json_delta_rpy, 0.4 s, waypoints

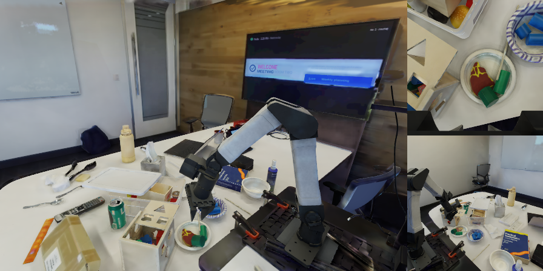R 310 178 161, 39 -1 -92, -39 -91 -15, 35. Camera -91 567 678, 66 -67 -34, -70 -71 4

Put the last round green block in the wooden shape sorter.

{"arm": {"position": {"x": -16.3, "y": -38.5, "z": -25.5}, "rotation": {"roll": 0.7, "pitch": 3.2, "yaw": -16.3}, "grip": 0.50}}
